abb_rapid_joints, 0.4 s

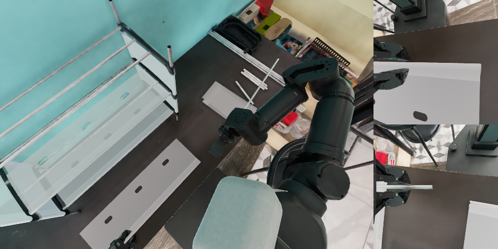R joints 79 -108 -46 -148 -9 68 46, 248 -307 62, 0 -11 -99, 99 15 -2, 9. L joints 38 55 10 -130 157 -23 64, 265 314 16, 13 -26 -96, 99 0 14, 16. Camera 206 16 996, 24 -25 -94, -72 -69 0
T_ROB_R: MoveAbsJ [79.0,-108.3,-45.8,-148.5,-8.8,67.8,45.6], vmax, fine, tool0;
T_ROB_R: g_MoveTo 9.4;
T_ROB_L: MoveAbsJ [38.3,55.0,10.2,-130.2,157.1,-22.7,64.3], vmax, fine, tool0;
T_ROB_L: g_MoveTo 15.9;

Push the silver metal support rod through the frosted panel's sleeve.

T_ROB_R: MoveAbsJ [90.8,-114.2,-60.6,-147.9,-21.2,76.8,37.0], vmax, fine, tool0;
T_ROB_R: g_MoveTo 0.0;
T_ROB_L: MoveAbsJ [38.1,55.0,10.0,-129.9,157.1,-22.5,64.3], vmax, fine, tool0;
T_ROB_L: g_MoveTo 0.0;
